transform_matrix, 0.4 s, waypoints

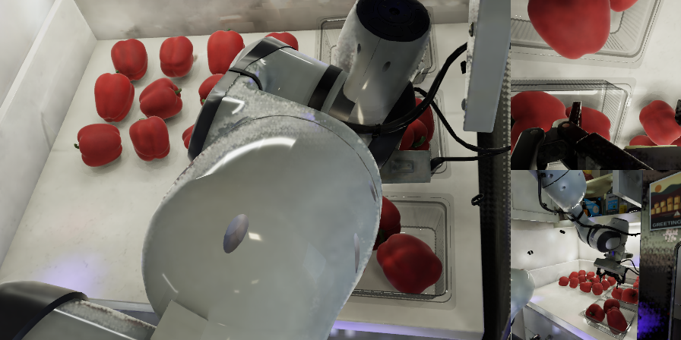R 467 -169 147, 22 22 -95, -5 97 22, 87. Camera -34 -200 848, 57 18 -80, 1 -98 -21
matrix: -0.974 -0.053 0.222 0.467 -0.003 0.975 0.222 -0.169 -0.228 0.216 -0.949 0.147; gripper: 0.087

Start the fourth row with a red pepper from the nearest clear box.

matrix: -0.972 -0.076 0.225 0.388 -0.023 0.973 0.230 -0.224 -0.236 0.218 -0.947 0.132
